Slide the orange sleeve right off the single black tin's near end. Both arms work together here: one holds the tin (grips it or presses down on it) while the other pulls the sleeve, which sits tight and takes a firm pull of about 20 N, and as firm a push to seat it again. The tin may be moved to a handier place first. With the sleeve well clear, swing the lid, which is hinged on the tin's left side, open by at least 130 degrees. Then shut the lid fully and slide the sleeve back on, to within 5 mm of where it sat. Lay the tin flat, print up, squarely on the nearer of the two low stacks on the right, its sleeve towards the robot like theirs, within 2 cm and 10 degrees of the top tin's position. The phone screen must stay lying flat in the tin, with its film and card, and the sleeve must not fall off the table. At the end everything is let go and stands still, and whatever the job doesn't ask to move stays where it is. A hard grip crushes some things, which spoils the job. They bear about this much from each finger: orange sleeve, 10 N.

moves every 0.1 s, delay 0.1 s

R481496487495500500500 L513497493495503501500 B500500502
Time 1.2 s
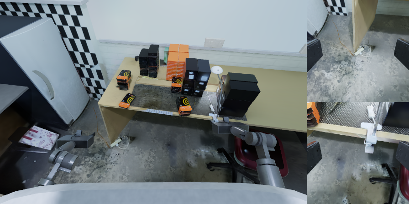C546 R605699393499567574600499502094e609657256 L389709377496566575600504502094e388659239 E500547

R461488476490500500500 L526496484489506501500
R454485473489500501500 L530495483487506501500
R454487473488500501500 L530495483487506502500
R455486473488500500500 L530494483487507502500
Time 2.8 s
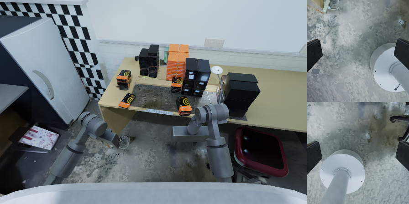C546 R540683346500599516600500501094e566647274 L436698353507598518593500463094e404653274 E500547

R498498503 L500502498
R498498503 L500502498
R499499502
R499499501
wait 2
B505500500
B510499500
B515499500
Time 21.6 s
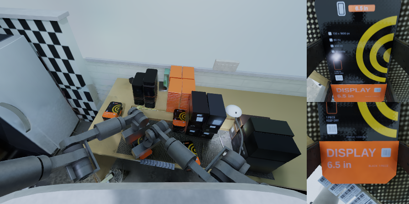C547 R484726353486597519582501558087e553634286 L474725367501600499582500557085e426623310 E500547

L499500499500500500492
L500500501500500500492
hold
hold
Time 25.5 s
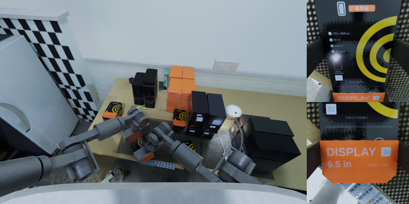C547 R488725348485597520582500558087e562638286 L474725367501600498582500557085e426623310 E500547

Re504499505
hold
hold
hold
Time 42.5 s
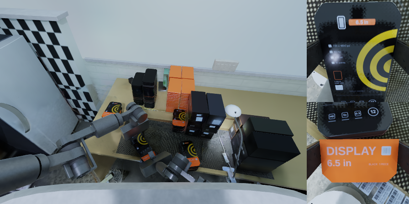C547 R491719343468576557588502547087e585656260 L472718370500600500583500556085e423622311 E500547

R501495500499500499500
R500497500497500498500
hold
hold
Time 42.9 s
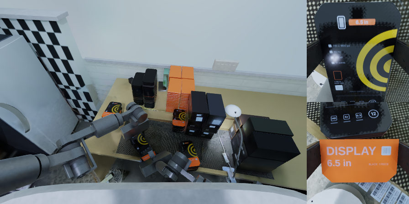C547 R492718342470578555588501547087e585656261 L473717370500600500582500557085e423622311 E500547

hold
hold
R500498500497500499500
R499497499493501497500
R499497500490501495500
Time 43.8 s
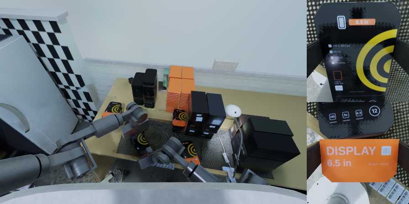C547 R492717342479590538589501546087e576651271 L473717370500600500583500556085e423622311 E500547

R498498503490499494500
R497499503492498495500
R496498504494498496500e489485522
R498501504497496498500e497489518
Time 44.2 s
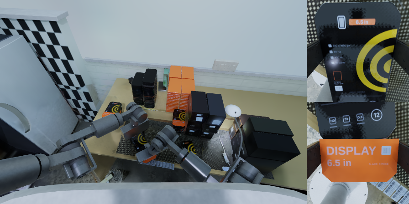C547 R491716343485595526588501547087e568645280 L473717370500600500583500556085e423622311 E500547

R497501506500494499500
R499501504500496500500
hold
hold
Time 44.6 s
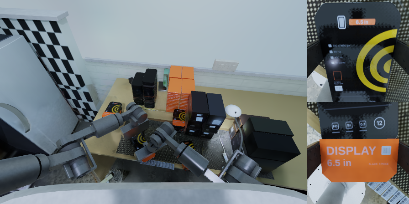C547 R490716345485596523585501552087e568642284 L473718370500600500583500556085e423622311 E500547

hold
hold
R496501507500497499500
R491502513500494499500
R491501514500497500500
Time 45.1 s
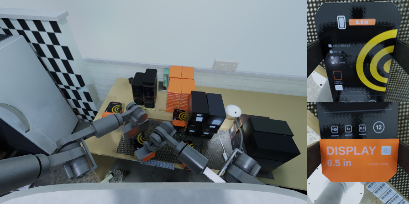C547 R489717347484596522584501555087e567641286 L472718370500600500582500557085e423622311 E500547

R492500513
R492499511
R493499510
R495499507
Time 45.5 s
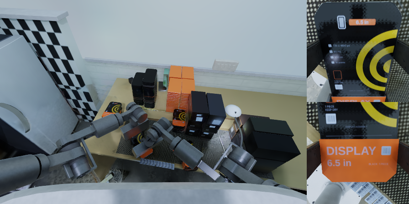C547 R485717352484596522583501556087e562637289 L472717370500600500582500557085e423622311 E500547

R496499505e499494509
R497500505e501494508
R497499506
R497499504
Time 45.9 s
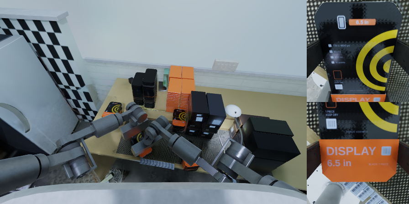C547 R484718353485597521583501556087e561634292 L472717371499600501582500557085e423622311 E500547

R497499504
R498499504 L501500498
R498499504 L501500498
R498499504 L501500498
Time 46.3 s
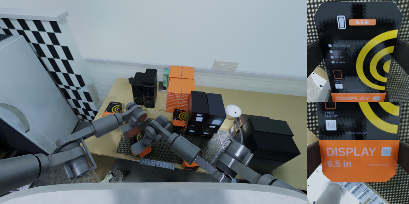C547 R484718354485597521583501556087e560633293 L471717371499600501582500557085e423622311 E500547

R498499504 L502500498
R498499504 L502501498
R498498503 L502501498
R498498503 L502500497
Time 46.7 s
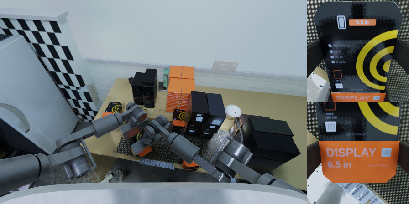C547 R484718354485597521583501556087e559632293 L471717371499600501582500557085e423622311 E500547

R498499503 L502500497
R498499503 L502500497
R499499503e503498504 L501500498
R501499500e506501503 L502501498
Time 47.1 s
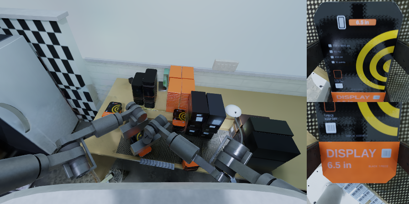C547 R483718354485597521583501556087e559632293 L471717371499600501582500557085e423622311 E500547

R502498498 L502501497
R503499497 L502501497
R503499496 L501501498
R501499498
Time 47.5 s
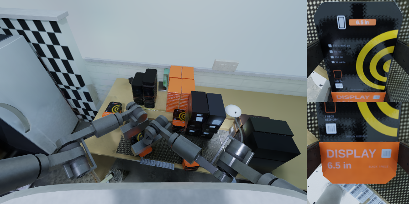C547 R484718354485596522583501556087e561633293 L472717371500600501582500557085e423622311 E500547

hold
hold
hold
R501500499 L500500500500500501514
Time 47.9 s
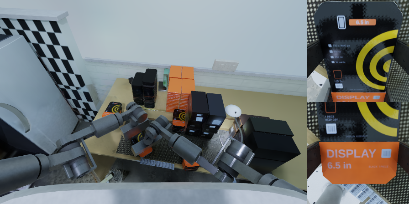C547 R485718353485596522583501556087e562634293 L473717370500600500582500557085e423622311 E500547

R502500496 L500500500500500500510
R502500497 L500497501
R502501499 L499495501
L500481501
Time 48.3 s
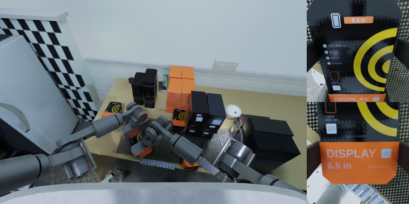C547 R484717353484596523583501556087e563635293 L473717370500600500583500556094e423622311 E500547

L500469500
R519491495500504500500 L498466500
R538482490500507500500 L496467499501501501500
R545480490501508500500 L489470495501504501500
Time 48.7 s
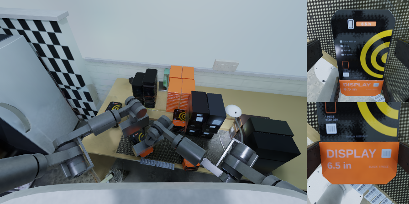C547 R489713351484596523585501553087e568637292 L473705369500600500583500556094e419623312 E500547

R548483490500509500500 L483474492500506500500
R547485488500509500500 L475482489500507500500
R548486488500509500500 L471487487500509500500
R549491488499509500500 L470490485500509500500
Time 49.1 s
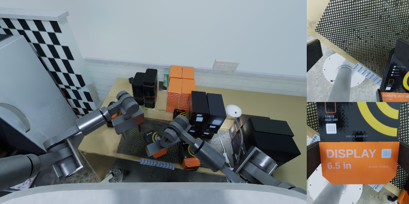C547 R508705346487596526591501541087e585644288 L465694365500600501588499547094e409625312 E500547

R549495488499510500500 L470490485500509501500
R550499487499510499500 L482495492500505501500
R549502487499509499500 L495500499
R549504487499509500500
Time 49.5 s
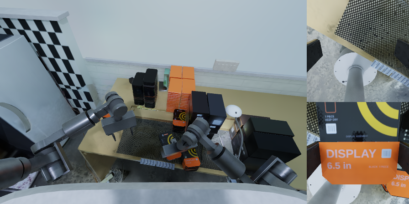C547 R529703341491596526596501528087e600649282 L456691361500600501593500538094e399628310 E500547

R551505487498510500500 Le506504496
R550504487498510500500e529508474 Le507504496
R549503487499509500500e528506473
R528503491499505500500
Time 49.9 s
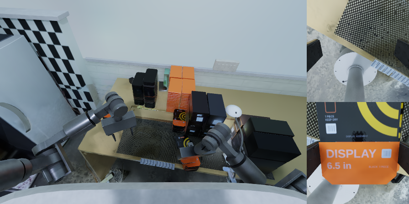C547 R550704336494597526599502514087e613652273 L456691361500600501593500538094e400629309 E500547

R508502497
hold
hold
hold
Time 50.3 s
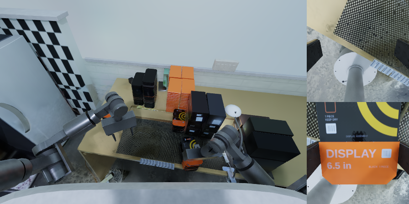C547 R556705334496597525599501510087e617652269 L456691361500600501593500538094e401629309 E500547

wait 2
R500507501496500499500
R499515502492500498500
R499515501495500499500
R499512500
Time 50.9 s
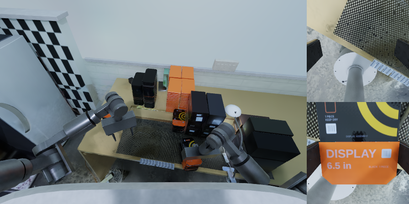C547 R555709335497598519600501510087e615652272 L456691361500600501593500538094e401629309 E500547

R501509500
R501506500
R500503500
hold
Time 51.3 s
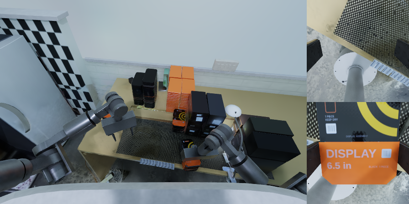C547 R555712335496598518599502510087e614652271 L456691361500600501593500538094e401629309 E500547

hold
hold
R500500500500500500514
R500500500500500500507
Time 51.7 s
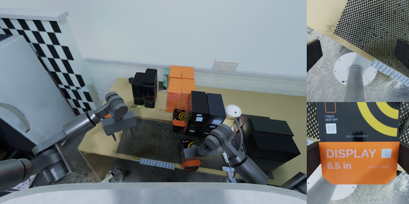C547 R555712335497598518599502510089e614652271 L456691361500600501593500538094e401629309 E500547

hold
hold
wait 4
R500496500
R500492500
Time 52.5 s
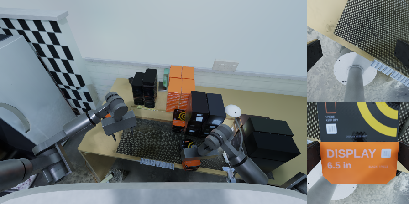C547 R555712335497598518599502510093e614652271 L456691361500600501593500538094e401629309 E500547

R500484500
R500477500
R500473504
R500471507
